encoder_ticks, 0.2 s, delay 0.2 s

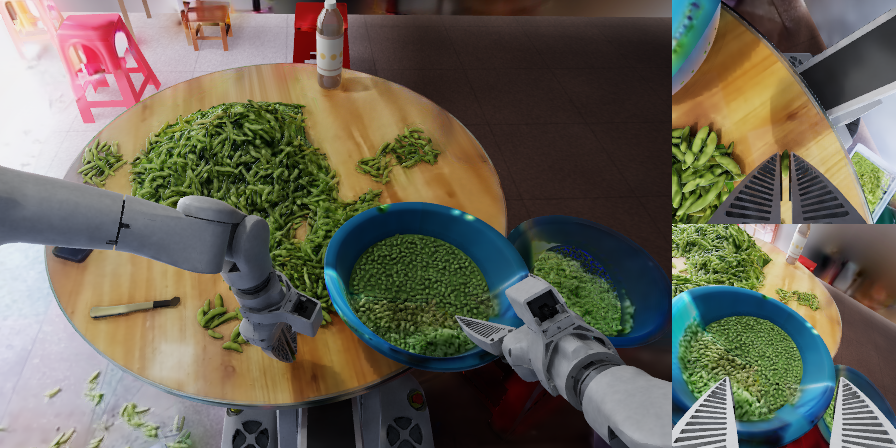R joints -139 -62 65 -168 114 -64 -56, 363 -259 231, 76 2 -65, 34 -86 37, 119. L joints -22 43 127 -126 -39 40 -40, 365 79 41, -7 -16 -99, -91 41 0, 9. Camera 37 20 825, 63 -4 -77, -3 -100 3
467,1342,2790,137,3350,1325,1409,119,1801,2538,3493,617,1610,2505,1596,9

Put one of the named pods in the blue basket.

467,1342,2790,137,3350,1325,1409,119,1797,2540,3492,615,1607,2505,1591,7
